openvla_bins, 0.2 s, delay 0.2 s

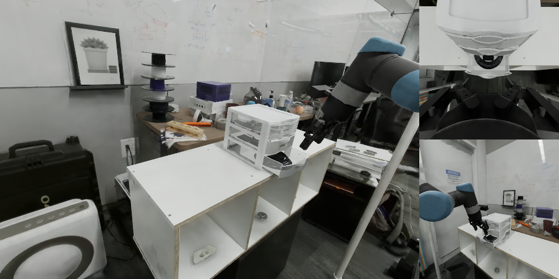R 312 13 626, -27 76 59, 77 -19 61, 85. Camera 653, 8 -92 -39

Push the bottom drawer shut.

129 136 129 136 127 133 255
